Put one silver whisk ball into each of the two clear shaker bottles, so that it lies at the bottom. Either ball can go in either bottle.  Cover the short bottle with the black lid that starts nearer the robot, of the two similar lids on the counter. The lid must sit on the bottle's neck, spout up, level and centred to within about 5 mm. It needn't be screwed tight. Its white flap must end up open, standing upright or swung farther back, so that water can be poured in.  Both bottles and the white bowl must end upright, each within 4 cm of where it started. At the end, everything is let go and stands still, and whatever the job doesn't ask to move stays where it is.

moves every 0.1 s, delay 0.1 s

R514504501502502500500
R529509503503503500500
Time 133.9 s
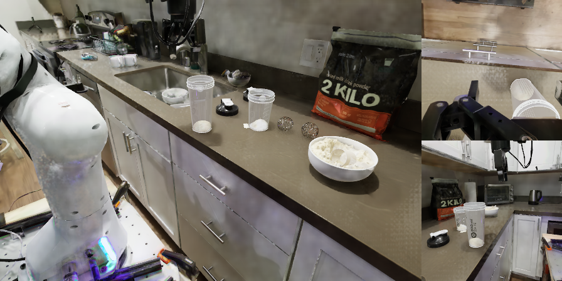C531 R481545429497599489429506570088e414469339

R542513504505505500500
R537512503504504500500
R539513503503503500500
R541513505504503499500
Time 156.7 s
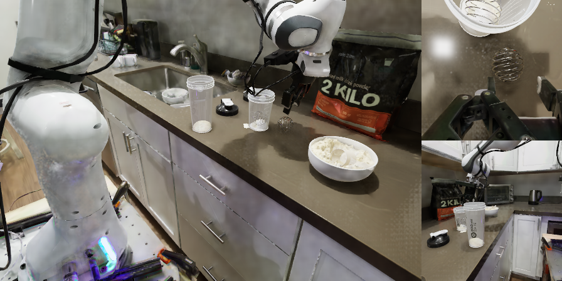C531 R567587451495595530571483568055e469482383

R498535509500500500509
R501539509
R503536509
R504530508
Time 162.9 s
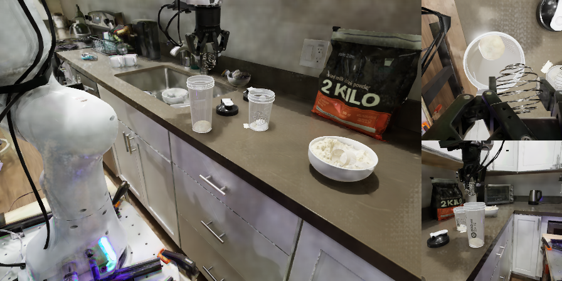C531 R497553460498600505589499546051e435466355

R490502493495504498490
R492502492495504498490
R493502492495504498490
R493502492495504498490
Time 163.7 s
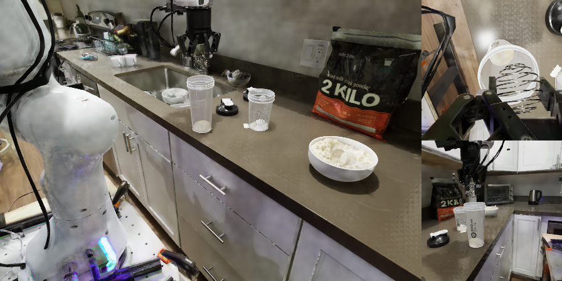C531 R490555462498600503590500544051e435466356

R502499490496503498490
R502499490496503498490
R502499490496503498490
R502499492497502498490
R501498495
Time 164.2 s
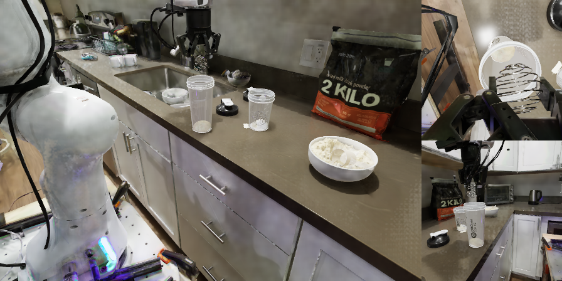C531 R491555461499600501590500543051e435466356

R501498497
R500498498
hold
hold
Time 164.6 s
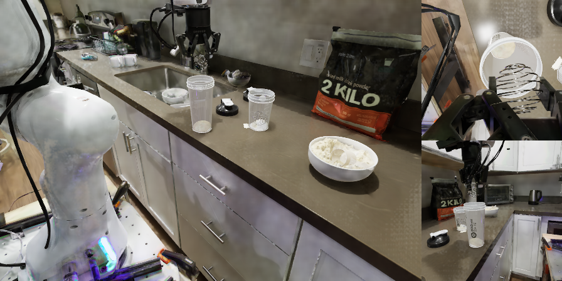C531 R491554460500600499591500542051e434466355

hold
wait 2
R500511501
R500520501
R501526502
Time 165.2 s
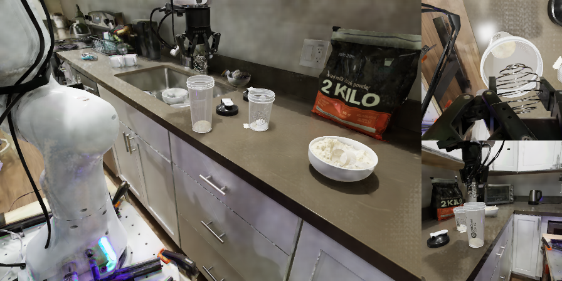C531 R490556459500600499591501542051e435466355

R502527505
R503521507
R504518507
R504516508
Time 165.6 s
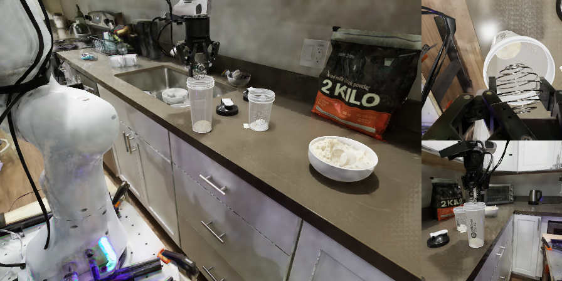C531 R490562458500600498591501542051e435466356

R504515508
R504513507
R504512507
R504512507
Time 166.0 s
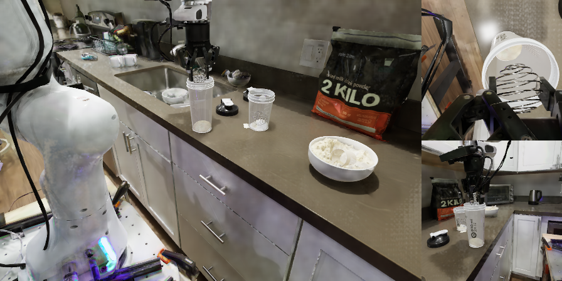C531 R490564458500600498591501542051e435466357

R504513507
R504514507
R504512507
R504509507
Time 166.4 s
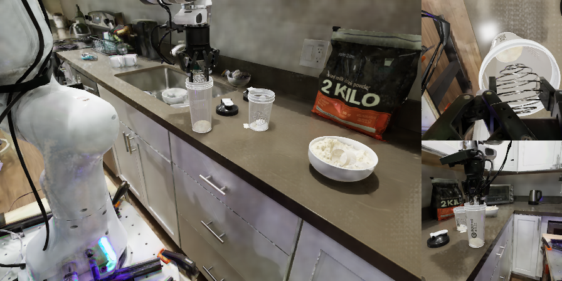C531 R490567458500600498591501542051e436466357

R504506507
R504505507
R503504506
R502503504
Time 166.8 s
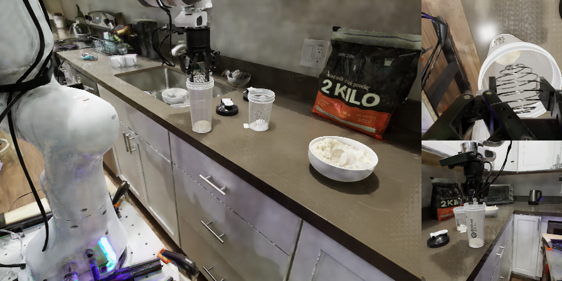C531 R490568459500600499591500542051e436466358

R501502502
hold
hold
hold
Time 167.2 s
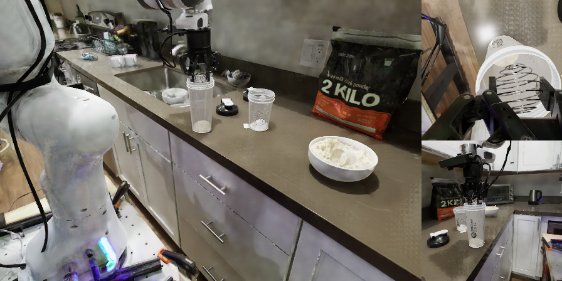C531 R491569460500600499591500542051e436466359

hold
R500499500500500500514
hold
hold
R500499500500500500496
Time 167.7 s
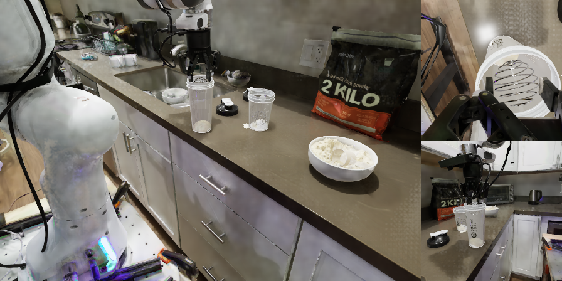C531 R491569460500600499591500542058e436466359

hold
hold
hold
hold
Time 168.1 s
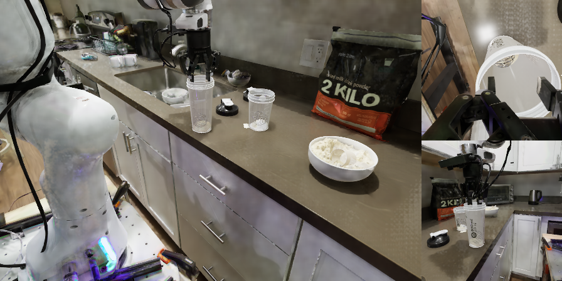C531 R491569460501600499591500542053e436466359

hold
R500500500
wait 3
R500488500
R500476500
R509465513506502502500
R517458524512504505500
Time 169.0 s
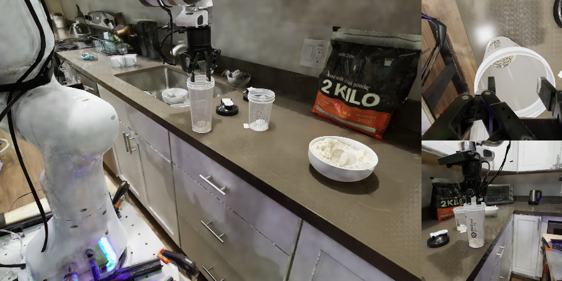C531 R492566461501600501591498542053e436466359

R523468532515505507500
R527480536516504508500
R528493539515504507500
R529509541515503507500
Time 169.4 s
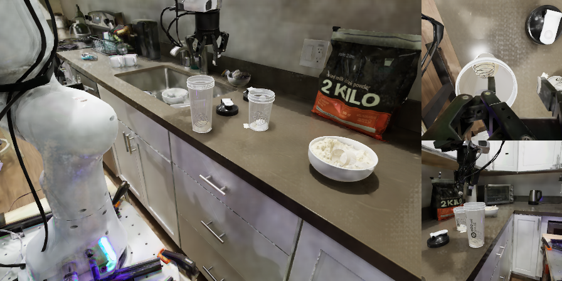C531 R499555470497598518593496536053e438466360

R530519542515503507500
R530524540514503507500
R529532535514503506500
R526537531515503506500
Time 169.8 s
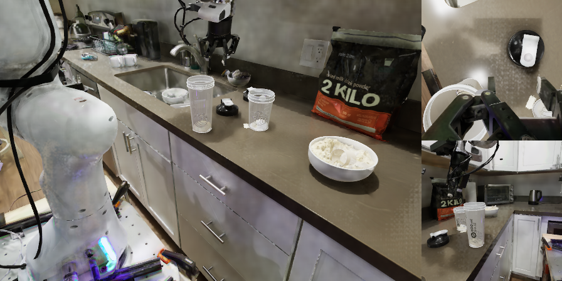C531 R506559480493595531595497531053e442468365

R524540527515504505500
R523542524515504505500
R521544521515504505500
R519542518514503504500
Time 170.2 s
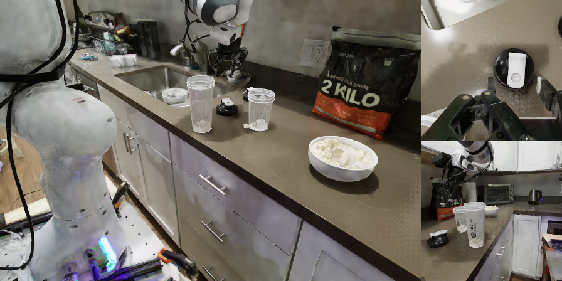C531 R512569488489588545596498527053e447470373

R514532513510502502500
R511528511508502502500
R508522512508502502500
R507519512508502502500
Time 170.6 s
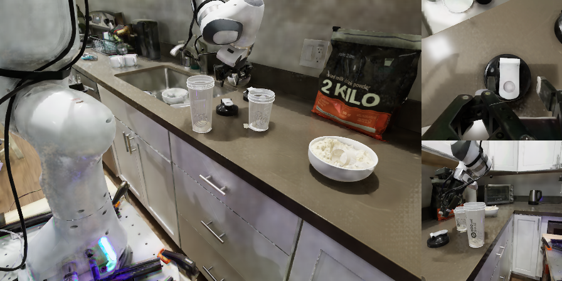C531 R517579491487583555597500523053e452473379

R507518511507501501500
R507517510506501501500
R507515510505501500500
R506513509504501500500
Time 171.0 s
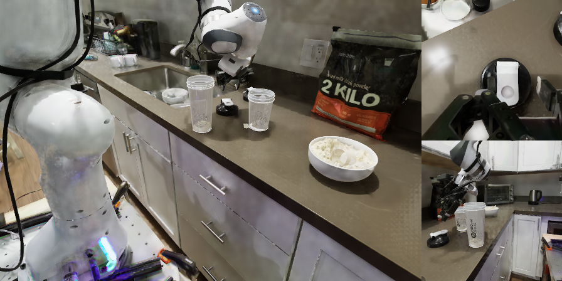C531 R518584493487579560598500521053e454475382

R506512509504501500500
R505512508504501500500
R505511508504501500500
R504509506503500500500
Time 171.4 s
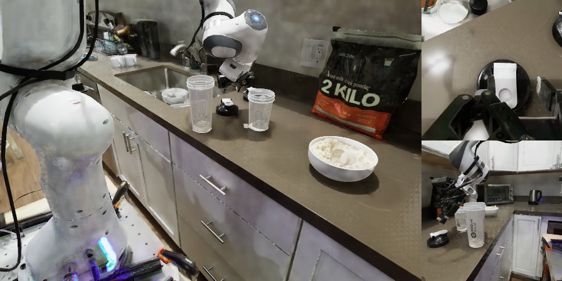C531 R519586494487577562598500520053e456476384

R504506506
R503504505
R502503505
R501503505
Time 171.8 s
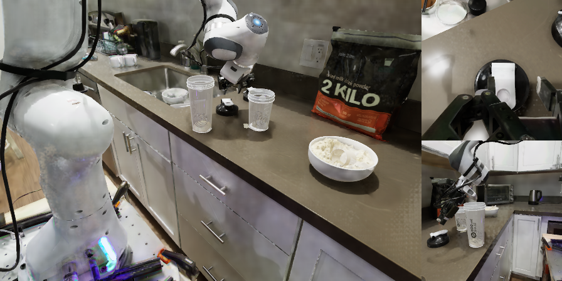C531 R519587495487576563598500520053e457477385

R501503504
R501504503
R502503502
R501502501
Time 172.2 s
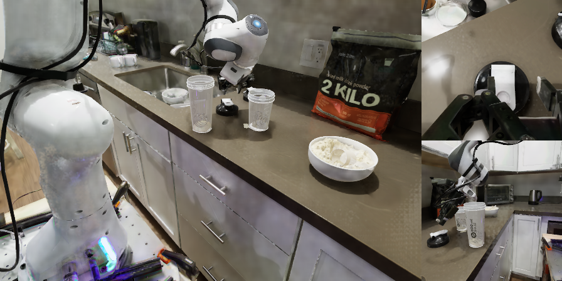C531 R519588495486576564598500521053e457477385

hold
hold
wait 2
R498508502500501500509
R496515503500501500509
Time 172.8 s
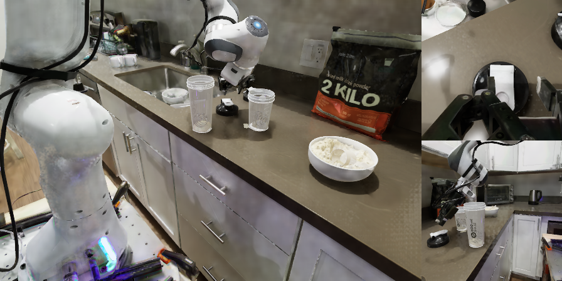C531 R520589496487575564598500520056e458478386

R494521504500501500506
R494521503
R496519502
R498515502
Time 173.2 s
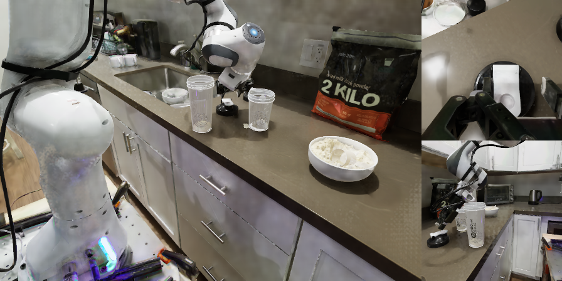C531 R518593497487575565598500519063e458479388

R499511503
R500507503
R501506504
R501507504
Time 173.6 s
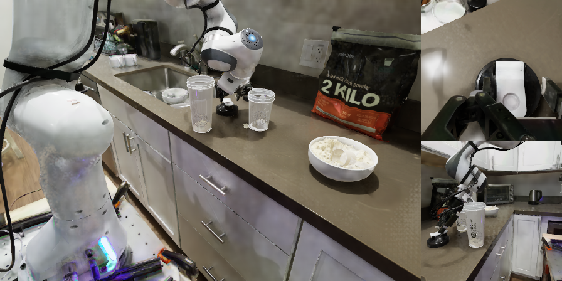C531 R518597498487575564598500519063e459480390

R501508504
R500509504
R500506503
R501504502
